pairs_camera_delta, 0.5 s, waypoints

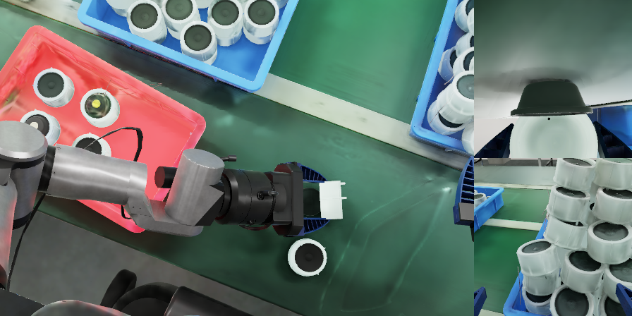R 390 18 818, 7 -89 44, 99 10 3, 102. L 155 75 1007, 80 7 59, -3 -99 16, 62. Camera 1047, 0 -16 -99

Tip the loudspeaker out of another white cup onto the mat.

L: position x=+12 y=-1 z=-8 rotation rx=-11.2 ry=-1.7 rz=-8.3 grip=-17
